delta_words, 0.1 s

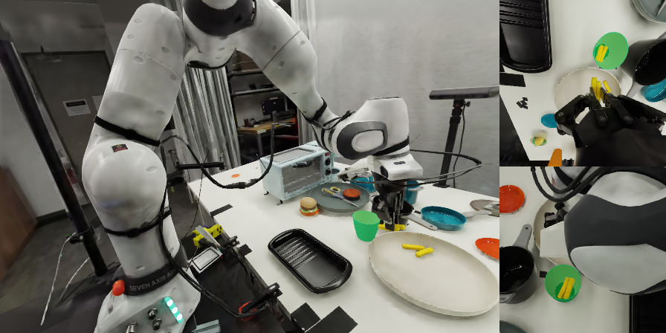R 340 391 474, 9 99 -4, 81 -5 59, 20. Camera 504, -5 32 95, 99 16 0

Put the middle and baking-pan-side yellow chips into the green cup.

R left 13 up 16 away 26 tipnear 6 ccw 5 tipright 4 close 20
